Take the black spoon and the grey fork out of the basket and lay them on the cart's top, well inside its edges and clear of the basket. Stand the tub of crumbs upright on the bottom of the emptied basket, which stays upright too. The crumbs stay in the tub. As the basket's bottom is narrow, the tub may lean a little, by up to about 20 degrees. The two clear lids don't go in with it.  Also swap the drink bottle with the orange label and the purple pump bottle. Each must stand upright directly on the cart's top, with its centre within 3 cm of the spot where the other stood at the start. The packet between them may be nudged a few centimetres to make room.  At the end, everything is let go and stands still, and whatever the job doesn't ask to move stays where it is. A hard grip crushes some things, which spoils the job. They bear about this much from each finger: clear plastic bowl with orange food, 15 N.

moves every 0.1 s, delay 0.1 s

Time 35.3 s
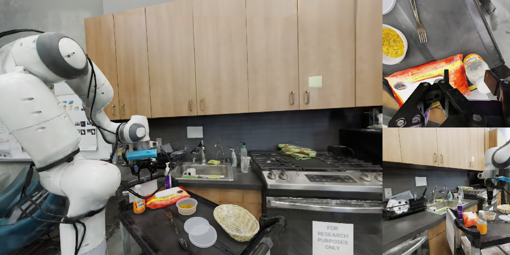C502 R435575456504600505401504484060e407456350

R469499519496504505500
R470500518496503504500
R473500516496503504500
R476500514496502504500
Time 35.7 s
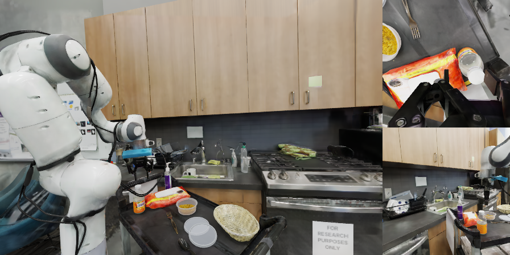C502 R429575459504600504401504488060e407456352

R478500513496502504500
R479500512497502505500
R479500511497502505500
R478500511497502504500
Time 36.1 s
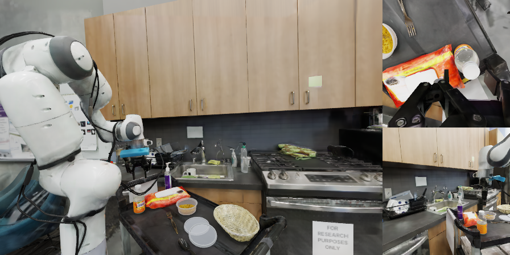C502 R426574462504600503401504489060e407455354

R480500510496501504500
R482501508496501504500
R485501507497500504500
R487501506497500504500
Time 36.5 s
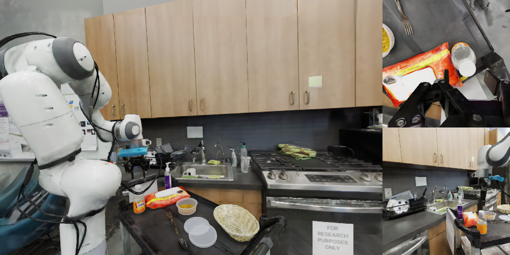C502 R424574463504600503401504490060e407455355

R487501506497500504500
R487501506497500504500
R489501506497500504500
R493501504498500503500
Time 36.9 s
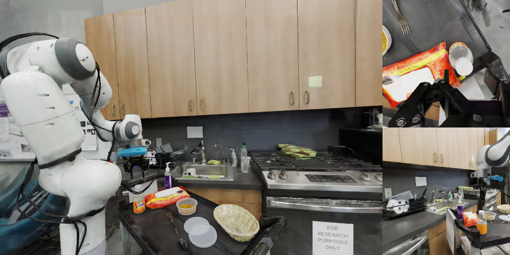C502 R422574463502600501400502490060e408455356

R497501502
hold
hold
hold
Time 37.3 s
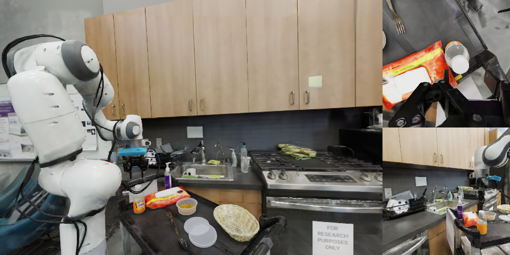C502 R420575465499600499400499491060e409455359

R501499499
R501499499
R501499499
R501499499
R501499499
R501499499
R501499499
R501499499
hold
R501500498
R501501498
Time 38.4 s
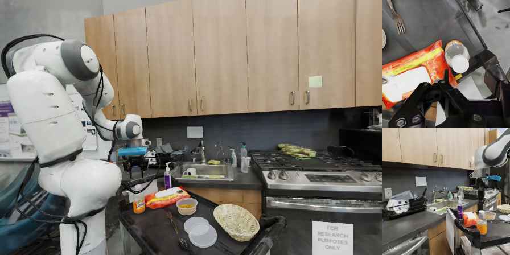C502 R421574465500600500400500490060e409455359

R501501498
R500501498
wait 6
R500513503
R501526505500500499500
R502538506
R501547508
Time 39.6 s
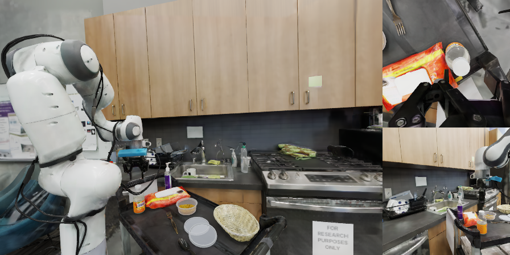C502 R421575464500600500400500490060e409455359

R501543507
R502535506
R502523506
R503513506
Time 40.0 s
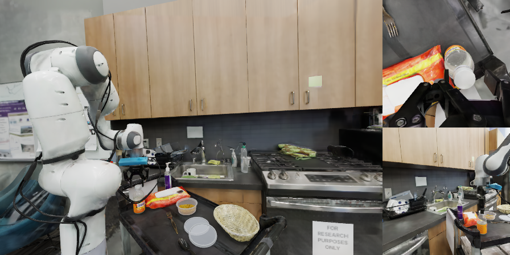C502 R421587463499600499401498490060e411455367

R503507506501501497500
R503504506501501497500
R503504506501501497460
R503504506501501497460
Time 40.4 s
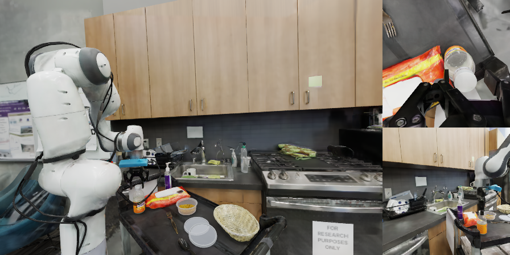C502 R420589464499600499401499490058e412455369

R503504505501501498460
R502503504501501499460
R502502502500501500464
R501502501500500500466
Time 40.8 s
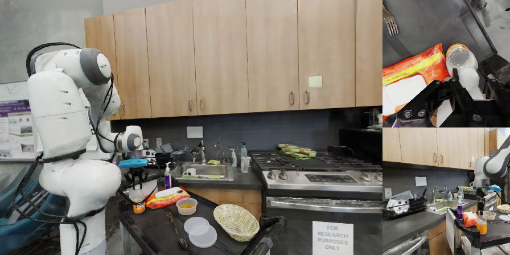C502 R421589465501600500400501491034e412455370

R501502501500500500466
R501502501500500500466
R501502501
R501502501
R501502500
R500502500
R500488500
R500474500
R506456495
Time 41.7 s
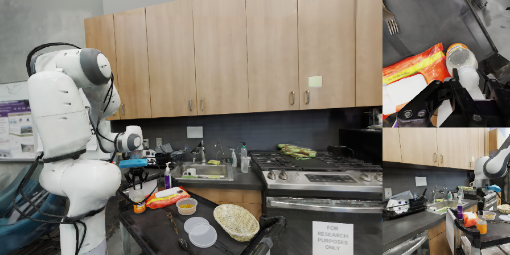C502 R421589465501600501400501491034e412455369

R511439489
R521446479
R529459471
R533475465
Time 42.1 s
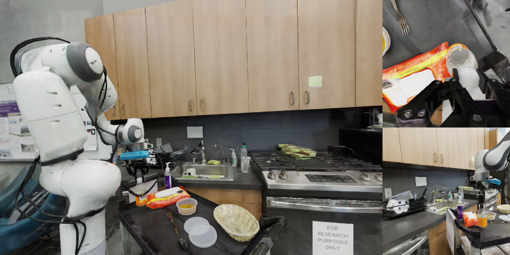C502 R426578464502600500400502492034e409455361

R535487461
R535492459499498502490
R534492460499497502490
R532499462500497502490
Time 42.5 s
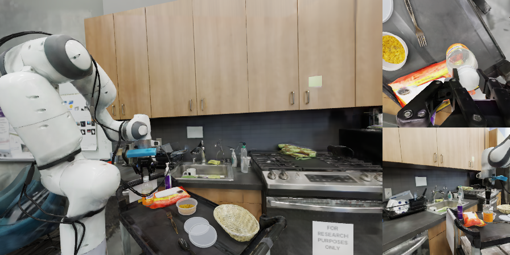C502 R437575456502600500400502493034e408456353

R529506465500497501490
R524511469500497501490
R514516479501497501490
R506518488502497501490
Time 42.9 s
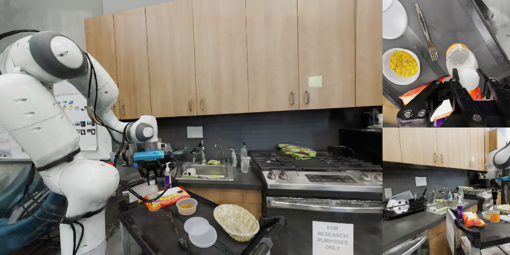C502 R447578447502600498400502493034e407456350

R500518495502497501490
R498516498501497501490
R499514499501497501490
R499511500501497501490
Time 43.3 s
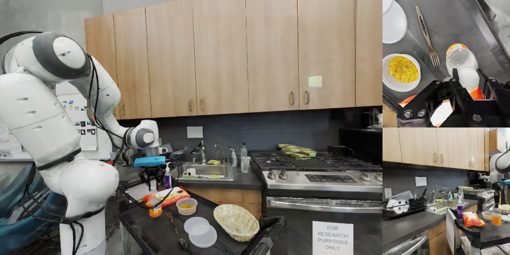C502 R448584445502600499400502493034e408456352

R499509500501498501490
R499508500
R499508499
R499507499
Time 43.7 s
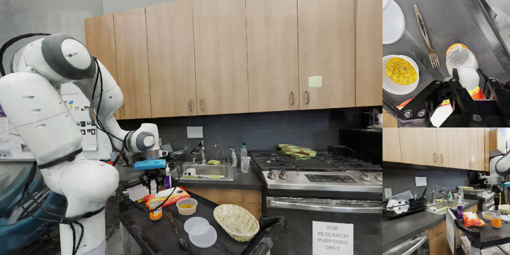C502 R448587445502600499400502493034e410455355

R499504499
hold
hold
R499498499
